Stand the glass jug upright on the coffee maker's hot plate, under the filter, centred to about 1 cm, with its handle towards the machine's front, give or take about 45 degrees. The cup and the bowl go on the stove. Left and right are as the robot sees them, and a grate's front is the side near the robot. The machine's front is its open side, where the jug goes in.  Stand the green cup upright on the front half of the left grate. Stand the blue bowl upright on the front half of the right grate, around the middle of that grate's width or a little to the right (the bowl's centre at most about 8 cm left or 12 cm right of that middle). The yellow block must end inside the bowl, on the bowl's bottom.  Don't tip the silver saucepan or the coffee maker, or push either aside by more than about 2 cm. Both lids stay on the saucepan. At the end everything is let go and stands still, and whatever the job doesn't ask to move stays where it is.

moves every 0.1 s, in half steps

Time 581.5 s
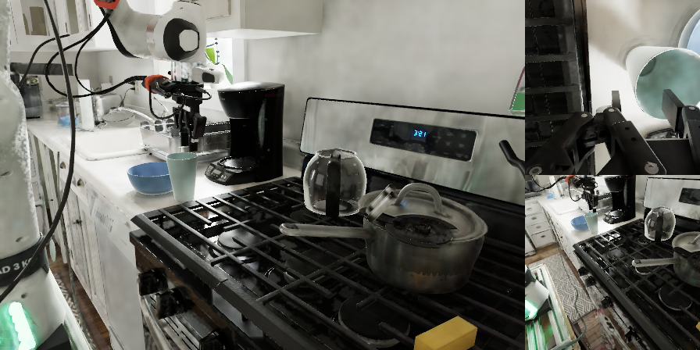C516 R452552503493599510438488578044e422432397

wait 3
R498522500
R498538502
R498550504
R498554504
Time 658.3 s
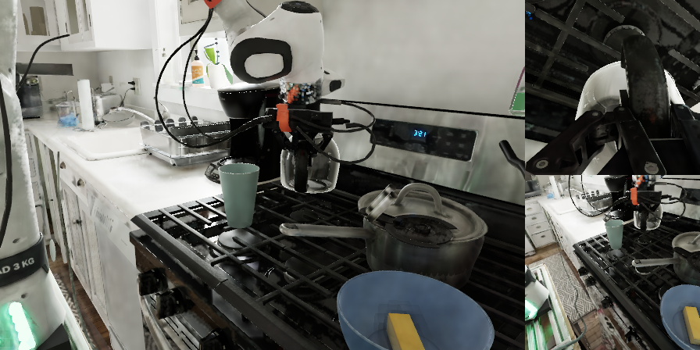C516 R527553470509591541404497528030e435434392

R424498534501520494490
R439496526501516494490
R437496530501516492490
R436494532501518492490
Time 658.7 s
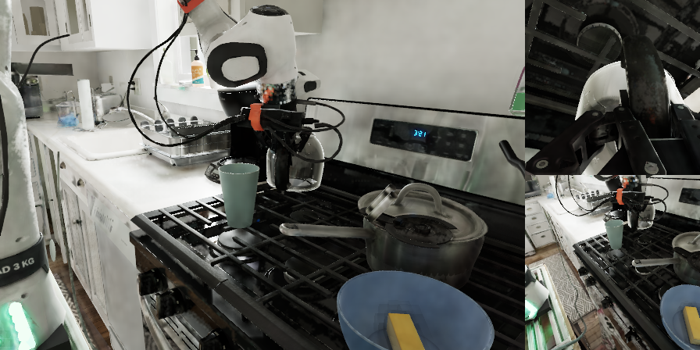C516 R515554477513591540407497537030e430432392

R428496539501520492490
R441494530501516492490
R438494536503514492490
R440494538503516492490
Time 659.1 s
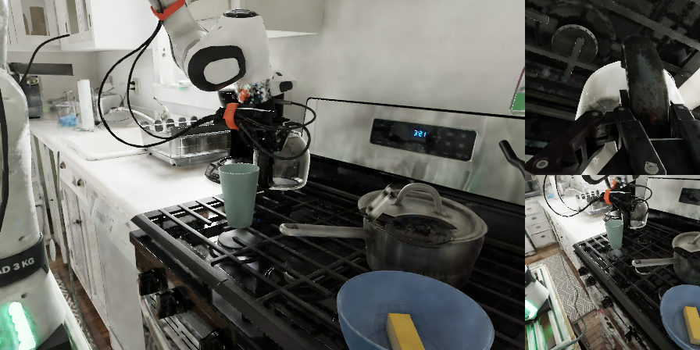C516 R505555483516591538410498544030e427432392

R433494545503518492490
R446492537503514494490
R441492542505512494490
R441490546507514495490
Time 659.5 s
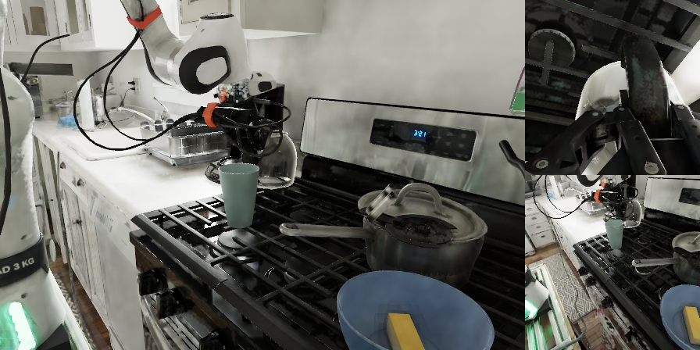C516 R496555489519592535413499550030e425431393

R436490556507514493490
R447492545507512495490
R444492551507510495490
R446494555506512497490
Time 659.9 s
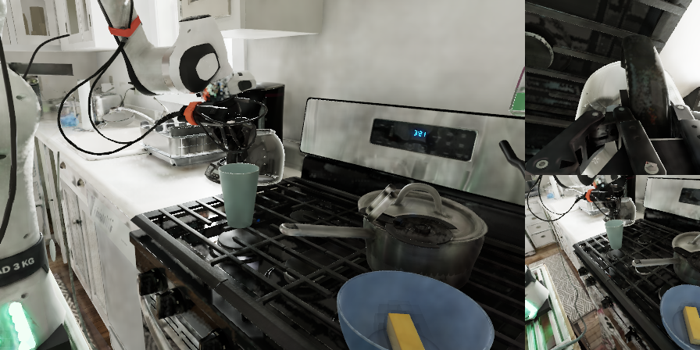C516 R486555495523591533417501555030e424431394

R439494564508512497490
R452494557508508497490
R451494565506508499490
R450498571506508499490
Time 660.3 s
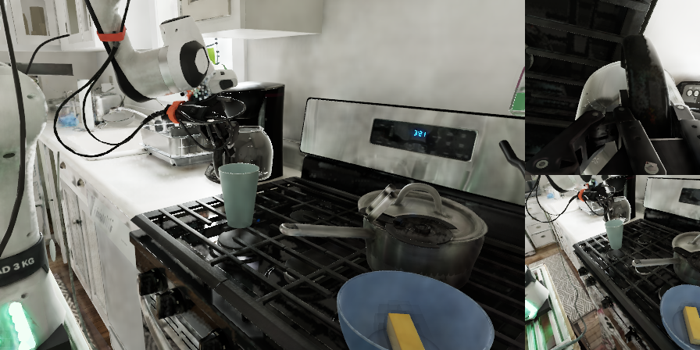C516 R478555502526590534420501560030e423431395

R445500581504510500490
R457502570502506500490
R454504574502506500490
R452504577502506500490
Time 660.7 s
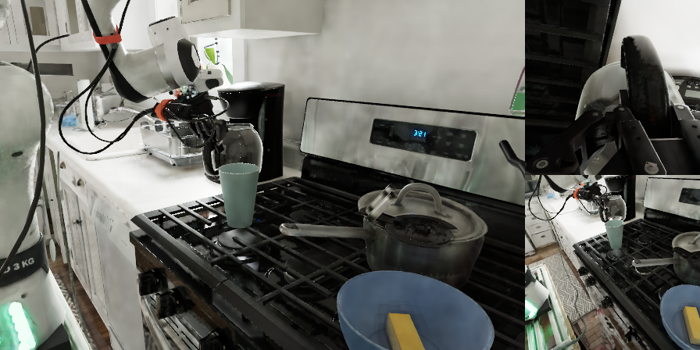C516 R470554510527590533423500563030e422433399

R443506585502508498490
R454506572
R450506573500504500490
R450508577500506500490
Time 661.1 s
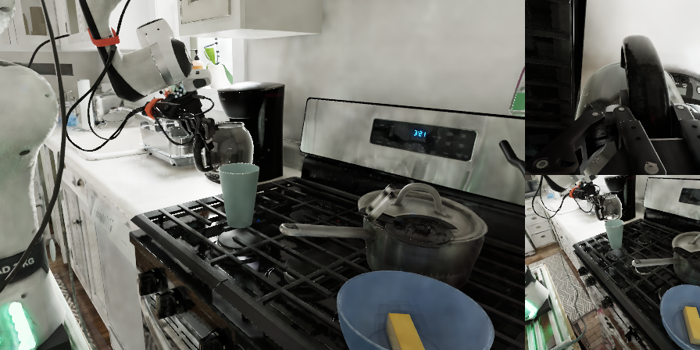C516 R462555518529590532425500567030e422434403

R441506584500506500490
R450506573
R455508582500504500490
R466510591500504500490
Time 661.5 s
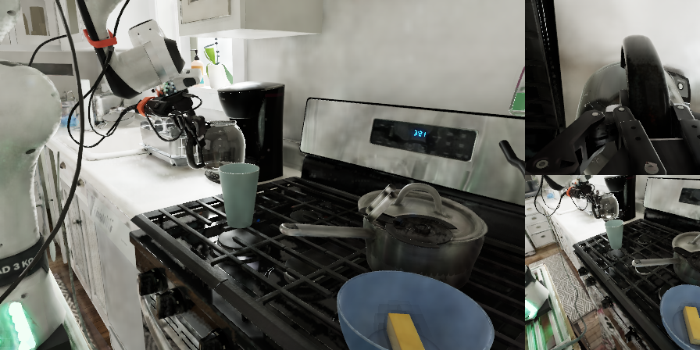C516 R456554526530590531428500569030e421436408

R472510600500506500490
R475512588
R492514580
R505514569
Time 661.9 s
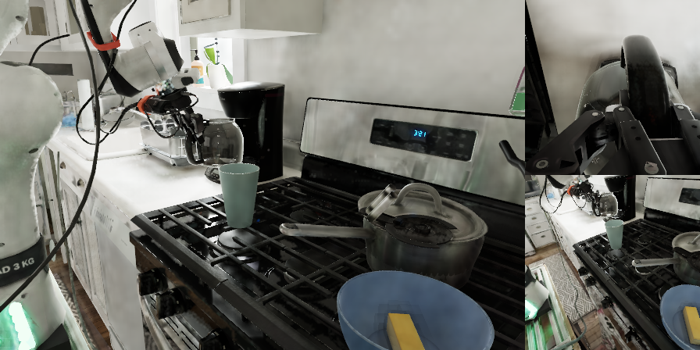C516 R454554537532590530430501571030e422440415

R514514560
R515512554
R511512547
R506512541
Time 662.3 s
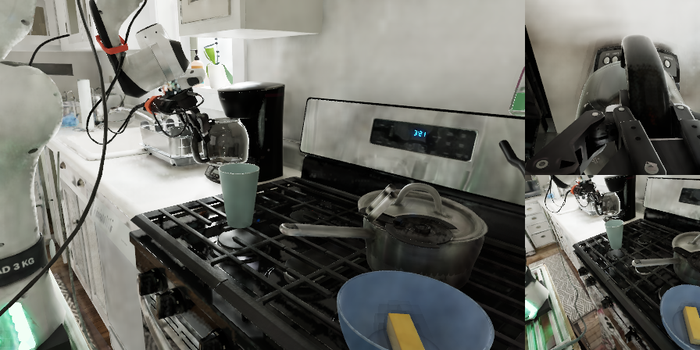C516 R457554542533589530431501573030e423443419

R502512536
R498510534500494504490
R499510532500494504490
R499510532498494504490
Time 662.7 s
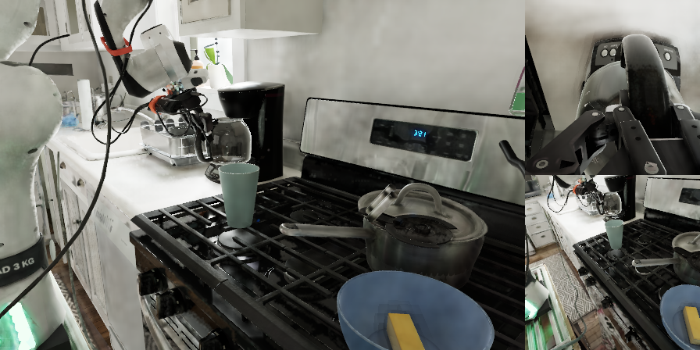C516 R459554545533589531431500573030e424445421

R495510528498494504490
R492510523498494504490
R488512519500494504490
R486512517500494504490
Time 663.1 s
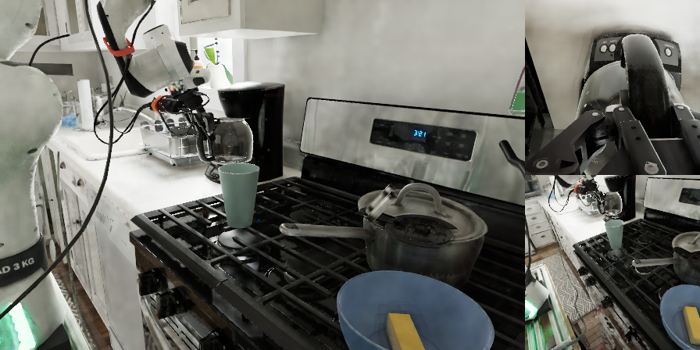C516 R461554547533589530431501573030e425446422

R484512514498494504490
R487510513500496504490
R491508509
R498504504
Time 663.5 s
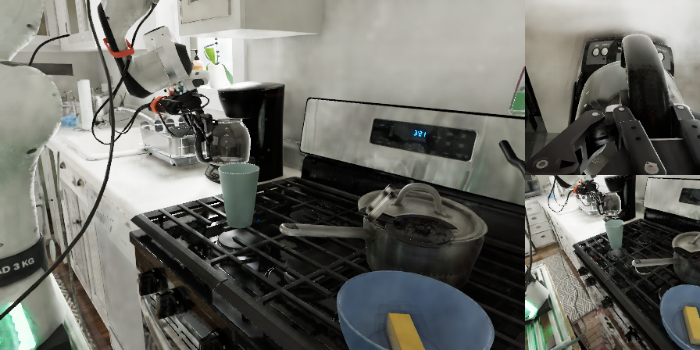C516 R459556549531590531430500571030e425447424

hold
hold
hold
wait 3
R523498514
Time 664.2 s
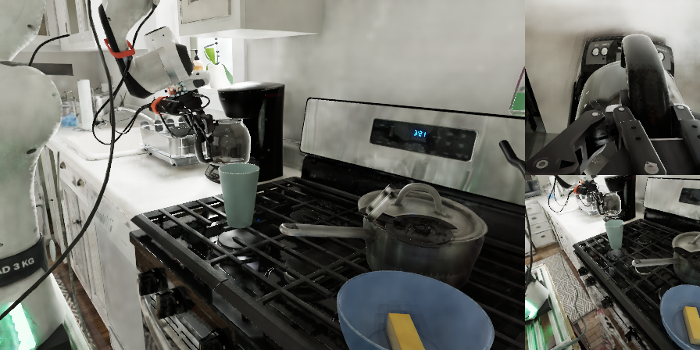C516 R459556549531590531430500571030e426447424

R541498528
R553498536
R552502540
R544508537
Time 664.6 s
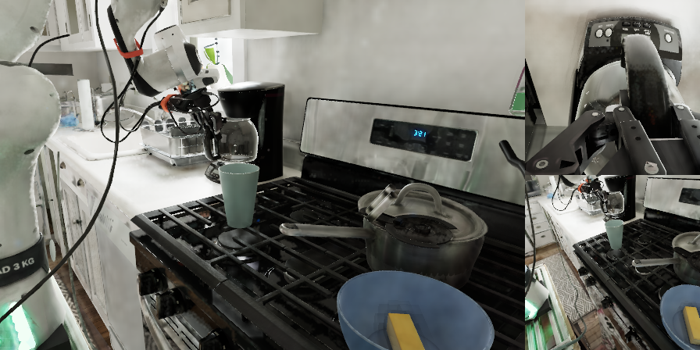C516 R466554553531590532430499571030e428449426

R533510534
R519508526
R512510519
R507510513
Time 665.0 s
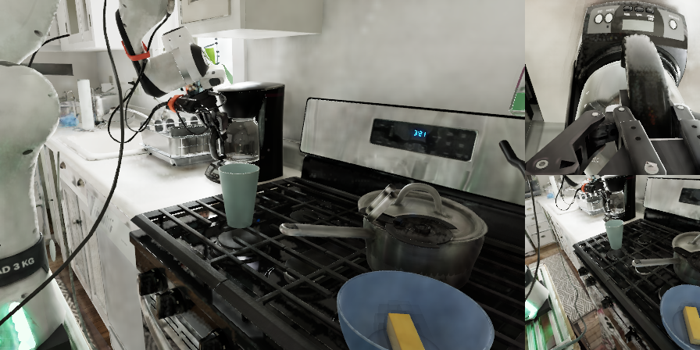C516 R469555556531590532430499571030e430452428

R505514509
R504520504
R504518502
R502520502
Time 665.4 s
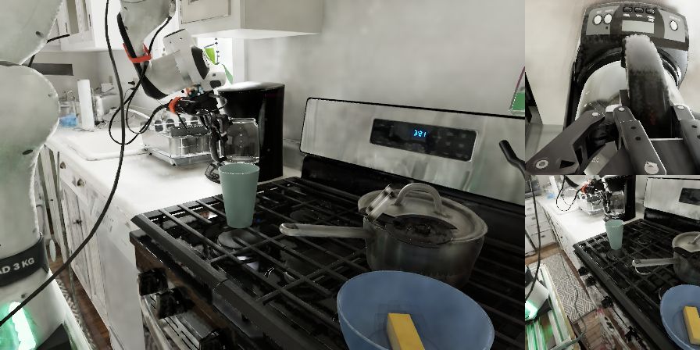C516 R469557556531590531430499571030e430453429

R504518502
R504518502
R504518504
R504514504
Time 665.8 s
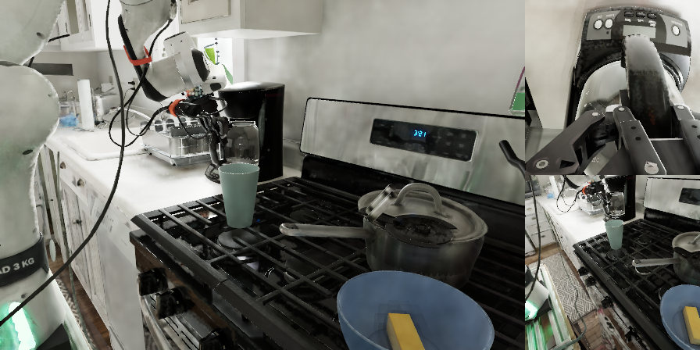C516 R469559556530590531430499571030e431454430

R504510504
R504506504
R504506504
R504506504
R504506504
R504506504
R504506504
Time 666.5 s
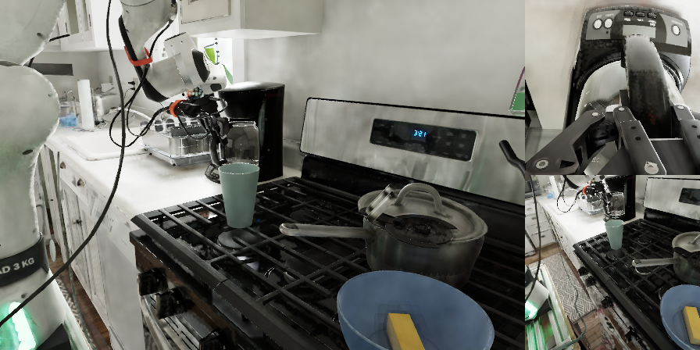C516 R469559556530590531430499571030e431454430

R504506502
R502506500
R502506500
R500506500
